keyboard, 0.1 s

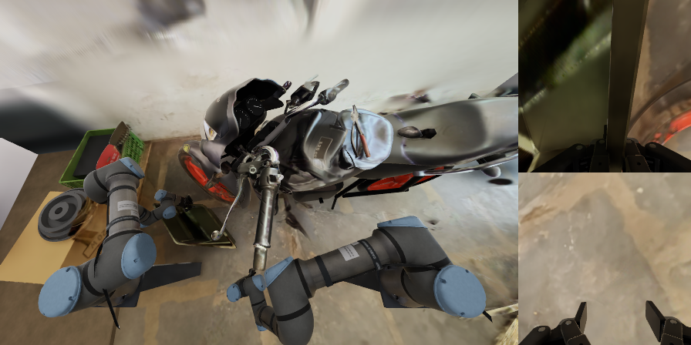R -69 1340 -125, 27 96 12, -29 20 -93, 70. L -555 1343 370, 36 93 3, -1 -2 100, 11. Camera 1567, -2 90 44, 100 2 0

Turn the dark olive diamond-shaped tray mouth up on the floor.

R> x1 L> d17 f13 s10 k3 q2 x10
